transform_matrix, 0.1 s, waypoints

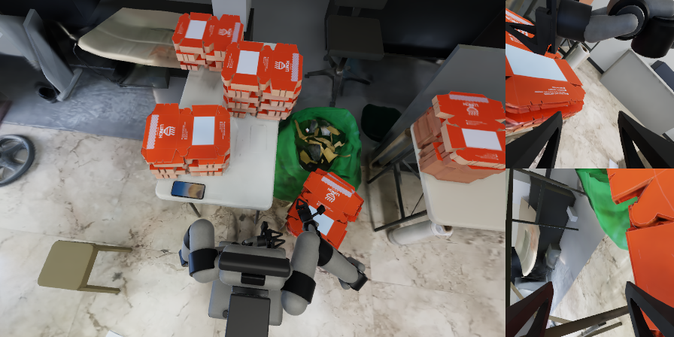R 383 -243 -108, 85 23 -48, -35 -43 -83, 69. L 182 -146 -95, 24 -97 -1, -71 -19 68, 53. Camera -35 14 1244, 41 2 -91, 10 -99 2
right matrix: 0.399 -0.351 0.847 0.383 -0.874 -0.426 0.235 -0.243 0.278 -0.834 -0.476 -0.108; gripper: 0.069
left matrix: 0.661 -0.710 0.243 0.182 0.155 -0.187 -0.970 -0.146 0.734 0.679 -0.013 -0.095; gripper: 0.053

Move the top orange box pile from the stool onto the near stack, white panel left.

right matrix: 0.398 -0.359 0.844 0.378 -0.873 -0.430 0.229 -0.243 0.281 -0.828 -0.485 -0.109
left matrix: 0.669 -0.705 0.235 0.180 0.138 -0.193 -0.971 -0.141 0.730 0.683 -0.031 -0.103; gripper: 0.054
